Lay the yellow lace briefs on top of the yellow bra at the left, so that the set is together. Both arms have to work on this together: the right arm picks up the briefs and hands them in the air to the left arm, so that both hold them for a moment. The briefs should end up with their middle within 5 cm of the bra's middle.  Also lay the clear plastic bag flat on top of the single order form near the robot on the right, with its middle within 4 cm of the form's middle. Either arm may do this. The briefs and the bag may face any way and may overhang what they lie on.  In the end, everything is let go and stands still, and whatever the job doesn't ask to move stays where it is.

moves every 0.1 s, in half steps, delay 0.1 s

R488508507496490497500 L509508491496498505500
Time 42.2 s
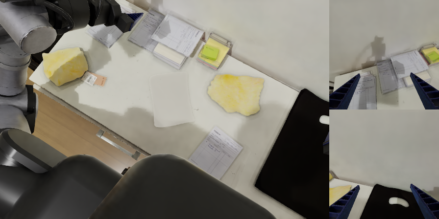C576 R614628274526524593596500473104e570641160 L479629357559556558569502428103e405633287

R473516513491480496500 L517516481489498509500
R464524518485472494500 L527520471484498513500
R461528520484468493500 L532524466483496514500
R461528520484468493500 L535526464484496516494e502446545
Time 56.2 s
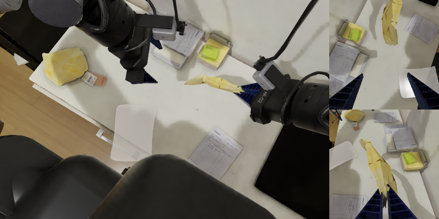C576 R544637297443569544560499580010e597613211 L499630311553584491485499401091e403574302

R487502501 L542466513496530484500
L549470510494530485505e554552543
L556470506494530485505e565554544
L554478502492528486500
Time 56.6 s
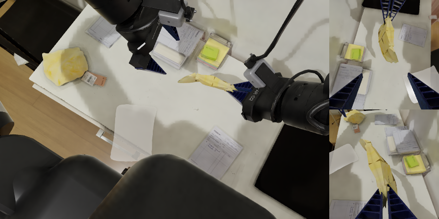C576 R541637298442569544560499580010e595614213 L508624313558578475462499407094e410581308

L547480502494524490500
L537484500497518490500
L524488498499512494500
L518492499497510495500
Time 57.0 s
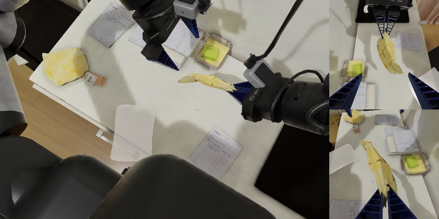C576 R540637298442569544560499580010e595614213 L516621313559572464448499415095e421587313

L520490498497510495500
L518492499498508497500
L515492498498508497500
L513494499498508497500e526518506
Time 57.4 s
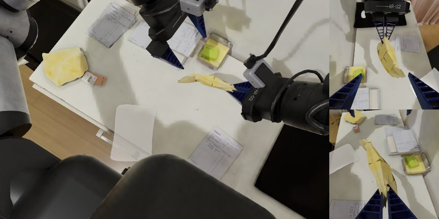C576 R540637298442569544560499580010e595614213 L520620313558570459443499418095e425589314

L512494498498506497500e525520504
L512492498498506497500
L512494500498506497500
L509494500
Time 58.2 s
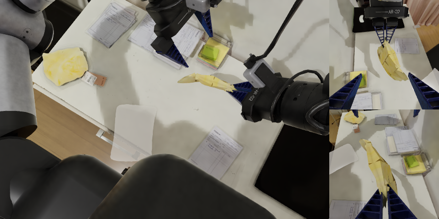C576 R540637298442569544560499580010e595614213 L523619313557568454438499421095e429592315

L501498497
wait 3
L499508489502490499500
L496516480502480499500
L488530470501474502500
L490534465501470502500
L497540465501476502500
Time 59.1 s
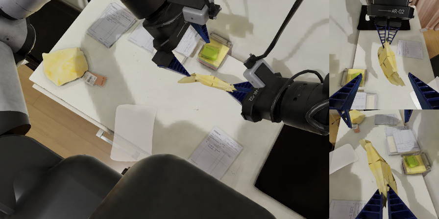C576 R540637298442569544560499580010e595614213 L522622309564568465452500412095e421592313

L505544468500484500500
L503530480498492501500e488516495
L507528487
L518526492
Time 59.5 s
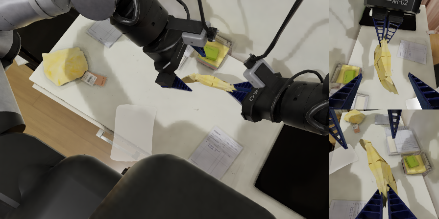C576 R540637298442569544560499580010e595614213 L523629304568568472462500408095e415593311

L517528490
L511524491
L508516493
L507514496500500500479
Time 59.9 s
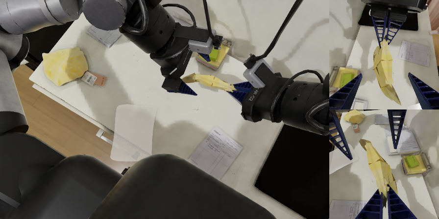C576 R540637298442569544560499580010e595614213 L526633303568568472462500408095e417596312

L507514496500500500479
L506514494498500501488
L507512496
L508510498
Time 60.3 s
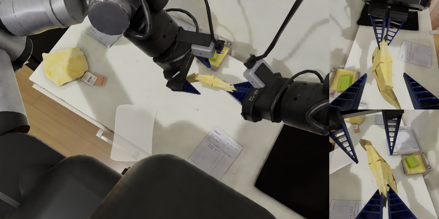C576 R540637298442569544560499580010e595614213 L528635302568568471461500408076e418597312

L508510498
L505508497
L502504499500498500460
L500502500500498500460
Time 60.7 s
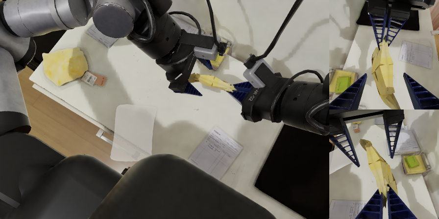C576 R540637298442569544560499580010e595614213 L529636301568568472462500408069e419598312

L498502501501500502460
L498504501501500502460
L498502501500500500468
L500502500500500500478
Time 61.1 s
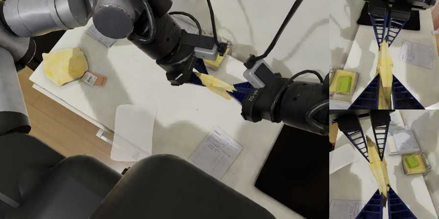C576 R540637298442569544560499580010e595614213 L529636301568568472462500408022e419598312

L500502500500500500480
L500502500500500500481
L500502500500500500481
hold
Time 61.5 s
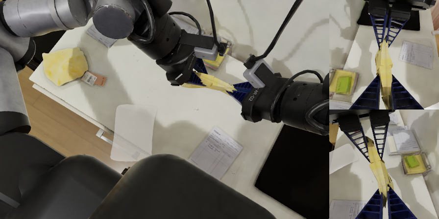C576 R540637298442569544560499580010e595614213 L529636301568568472462500408020e419598312

hold
hold
hold
hold
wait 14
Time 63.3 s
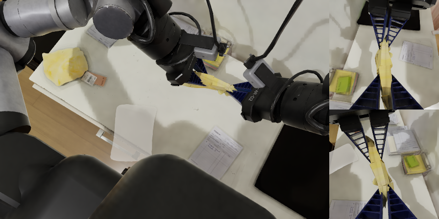C576 R540637298442569544560499580010e595614213 L529637301568568472462500408019e419598312

hold
hold
hold
hold
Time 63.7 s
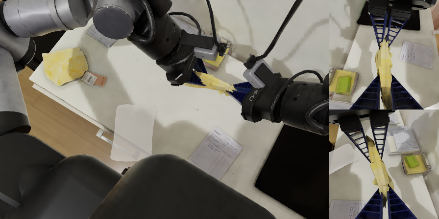C576 R540637298442569544560499580010e595614213 L529637301568568472462500408019e419598312

hold
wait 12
R500500500500500500540
R500500500500500500540
R500500500500500500535
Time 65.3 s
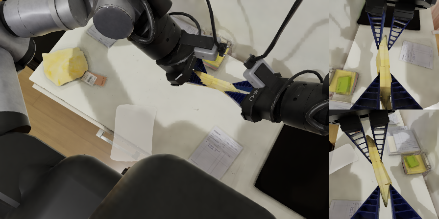C576 R540637298442569544560499580029e595614213 L529637301568568472462500408017e419598312

R500500500498500501516
R500500500498500501505
hold
hold
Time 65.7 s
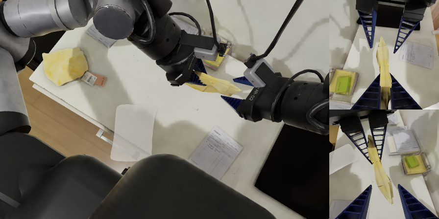C576 R540637298442569544560500580054e595614213 L529637301568568472462500408016e419598312

hold
hold
hold
R517484489 L472498511500494500490
R530466476 L444498522500490500490
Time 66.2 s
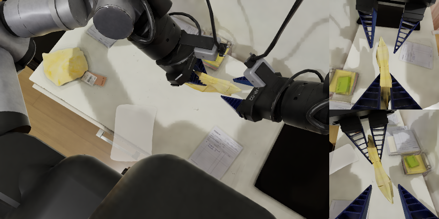C576 R541637297442569543560500580054e596614212 L528637302568568472462500407016e418598312

R533466482 L450500521501490502490
R537476480 L449500519500490500490
R547478474 L439498522500490500490
R557480471 L431500529501488502490
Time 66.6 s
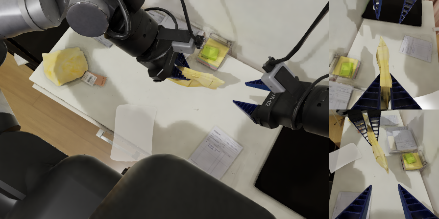C576 R547631292442569543560500580054e598611209 L517636306570568477469500405016e407593307

R538488481 L457500517500492500490
R537490480 L456502515500490500490
R548488471 L441500517500488500490
R560486469 L428504522501486502490e455420443
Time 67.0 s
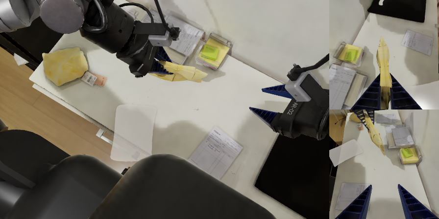C576 R556628287442569543560500580054e600609203 L506636310572568482476500403016e397585299

R539492480 L452506513501492502490e474446462
R536494482 L450508509497490502490
R543492474e510476465 L436504508491484500490
R552488471e512470459 L420506512489480501490e443598442
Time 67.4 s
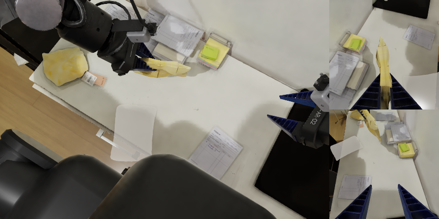C576 R564626282442569543560500580054e602607198 L496636312572568486483498402016e389578291

R536496482 L442502511496486500490e462566457
R515500494 L452500504492486498490
L438504500487484498490
L428508501486480499490
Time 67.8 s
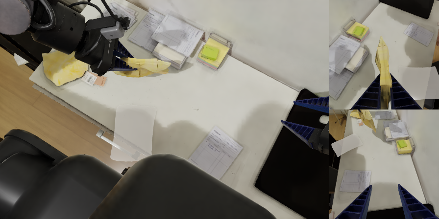C576 R570624279442569544560500580054e603603193 L483637313574567489494491401016e381592281

Re503484489 L454504503493486499490
Re504482486 L453504501493488499490
L438506496488484500490
L429508496486480499490
